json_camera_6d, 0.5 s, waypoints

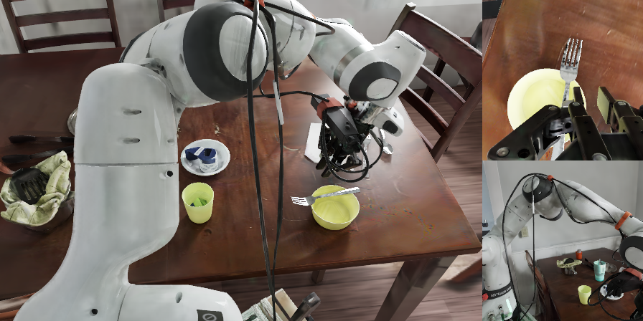R 197 21 989, -36 72 59, -41 -70 59, 23. Camera 876, 1 -68 -73
{"arm": {"position": [0.197, 0.021, 0.989], "rotation": [-0.838, 0.024, -0.544, -0.405, -0.696, 0.593], "gripper": 0.023}}

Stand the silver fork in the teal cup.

{"arm": {"position": [0.253, 0.051, 1.016], "rotation": [-0.860, -0.149, -0.488, -0.253, -0.707, 0.661], "gripper": 0.023}}
